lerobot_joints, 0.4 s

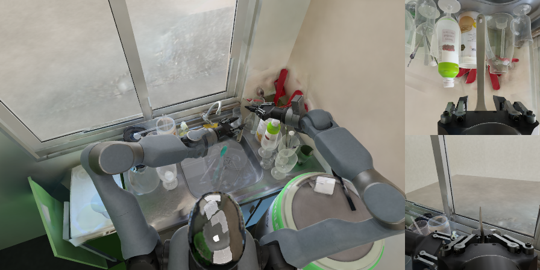R joints -74 -46 40 96 121 -5 -39, 577 -172 389, 58 73 -37, 78 -63 -3, 5. L joints 98 74 -70 -109 40 20 2, 563 -157 303, 61 -75 -25, 77 64 -5, 46. Camera -112 41 1168, 57 -2 -82, -1 -100 1
{"right_j1.pos": -73.6, "right_j2.pos": -45.9, "right_j3.pos": 39.6, "right_j4.pos": 96.1, "right_j5.pos": 121.4, "right_j6.pos": -4.9, "right_j7.pos": -38.6, "right_grip.pos": 5, "left_j1.pos": 98.1, "left_j2.pos": 73.7, "left_j3.pos": -69.7, "left_j4.pos": -108.7, "left_j5.pos": 39.8, "left_j6.pos": 20.2, "left_j7.pos": 2.2, "left_grip.pos": 44}

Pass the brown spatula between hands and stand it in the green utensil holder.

{"right_j1.pos": -79.4, "right_j2.pos": -46.2, "right_j3.pos": 42.3, "right_j4.pos": 80.5, "right_j5.pos": 121.6, "right_j6.pos": -10.1, "right_j7.pos": -45.0, "right_grip.pos": 0, "left_j1.pos": 92.2, "left_j2.pos": 66.8, "left_j3.pos": -65.6, "left_j4.pos": -120.5, "left_j5.pos": 41.3, "left_j6.pos": 22.7, "left_j7.pos": 9.4, "left_grip.pos": 45}
